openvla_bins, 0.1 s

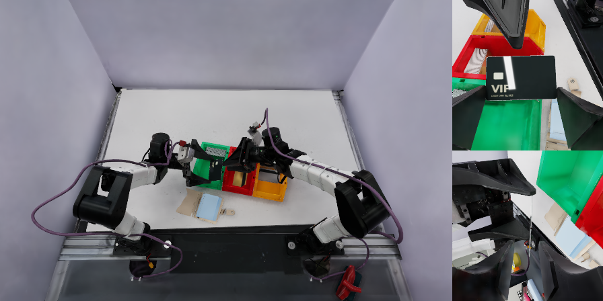R 8 50 891, -88 3 48, 44 45 78, 29. L -62 69 911, 99 12 5, -8 87 -48, 85. Camera 957, 1 -52 -86

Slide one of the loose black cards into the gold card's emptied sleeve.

128 130 128 141 128 122 83 126 130 127 128 127 130 225
